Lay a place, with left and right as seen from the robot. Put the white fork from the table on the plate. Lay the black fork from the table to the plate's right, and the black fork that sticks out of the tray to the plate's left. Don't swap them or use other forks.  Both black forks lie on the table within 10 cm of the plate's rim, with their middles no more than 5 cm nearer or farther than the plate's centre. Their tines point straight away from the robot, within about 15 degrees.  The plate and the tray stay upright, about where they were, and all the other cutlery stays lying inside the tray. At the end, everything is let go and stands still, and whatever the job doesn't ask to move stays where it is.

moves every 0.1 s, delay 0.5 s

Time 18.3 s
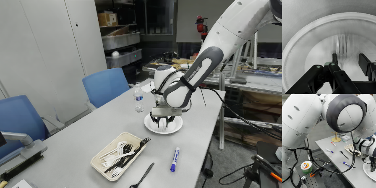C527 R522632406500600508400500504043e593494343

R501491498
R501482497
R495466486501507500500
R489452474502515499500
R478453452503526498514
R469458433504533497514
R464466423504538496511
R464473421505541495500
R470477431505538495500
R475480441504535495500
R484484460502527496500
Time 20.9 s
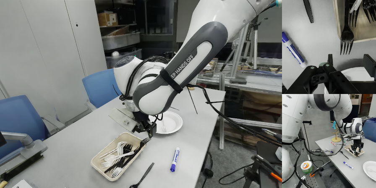C527 R498611369515598515431499573057e580483317

hold
hold
R499504504
R499509509
R499521510
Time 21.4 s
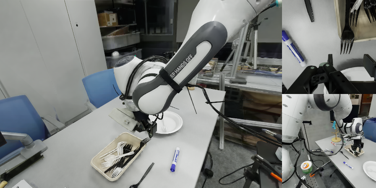C527 R499611370516598515430500572057e579483317

R498533509
R497538506
R495538505
R495530504
R495522504
R495513504
R494508504
R494505504502500502460
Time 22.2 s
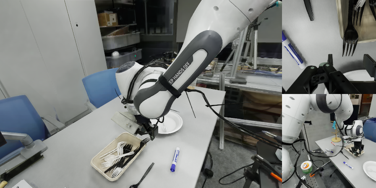C527 R500618371517598514431502572057e578485318

R494505505502500502460
R494505504502500502460
R495505504502500502460
R496505504502500502468
R497505504502501501477
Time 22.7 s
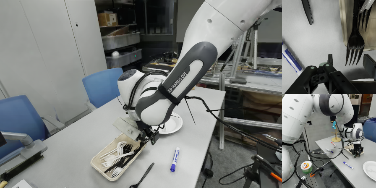C527 R501623371517598513431503572055e576488320

R498505502501501501477
R499504501500501500477
R499504500
R499504500
R500504499
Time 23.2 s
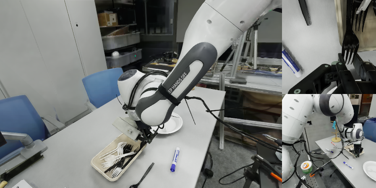C527 R500623371516598514430501572023e576488320

R500504499
R501502499
hold
hold
hold
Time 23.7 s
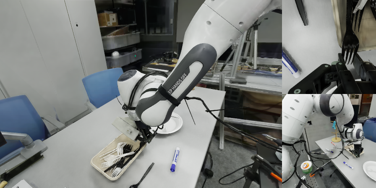C527 R499623372515598515431500572023e576489320

hold
R501501499
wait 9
R501501499
R501501498
R500497499499500501490
R500493499
R498483500495500505490
R497474501491500509490
R494461505487499513490
R494448510485498514490
R494455517488483511490
R492467521493468507490
R493482516496456504490
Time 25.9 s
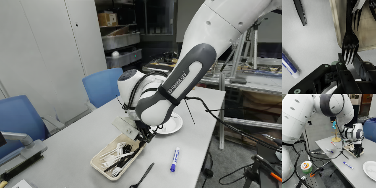C527 R498623372514598514431499573023e576489321

R492493511497449502490
R492499510498445501490
R492501512499444502490
R492501514499444502490
R492501516499443502490
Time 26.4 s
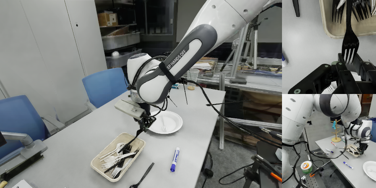C527 R495614380500600504420498561023e583487327

R492501516499443502490
R493502515499443502490e505518519
R494502513498443501490e504520518
R494503512498443501490
R494501510498448500490
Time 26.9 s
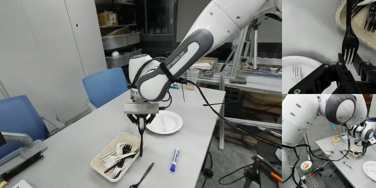C527 R493616385496600501400496499023e585491334

R495500509498453500490
R496497508498463500490
R497495506498472500490
R498492503498482499490
R499489501499489499490
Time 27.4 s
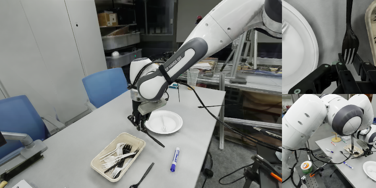C527 R490621390494600497424493435023e587499342

R500488499499493499490
R501487499499494499490
R502486499499495498490
R503486499500496498490
R502488499500497499490
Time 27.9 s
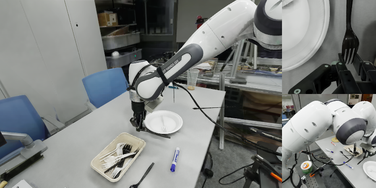C527 R489625393495600494452492412023e587506346

R503491499
R504494499
R504496499
R503498499
R503499498
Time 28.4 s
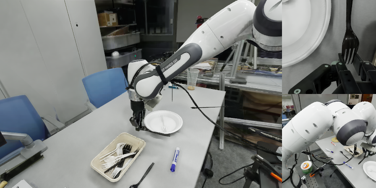C527 R488623393495600493456491411023e587506346

R503500497
R503501498
R502500499
hold
hold
